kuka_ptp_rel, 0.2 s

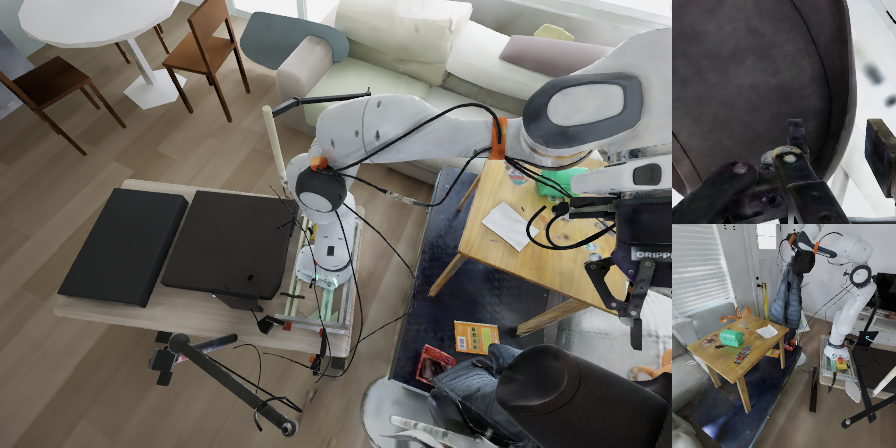R joints 1 -15 -12 -81 -60 96 96, 425 -332 1115, 14 -87 -47, 85 -14 51, 34. Camera 68 -441 1499, -7 47 -88, 99 15 0

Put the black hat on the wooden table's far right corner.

PTP_REL {A1 -0.80, A2 1.68, A3 -0.94, A4 1.37, A5 1.09, A6 0.62, A7 -0.84}
GRIP(33.6)
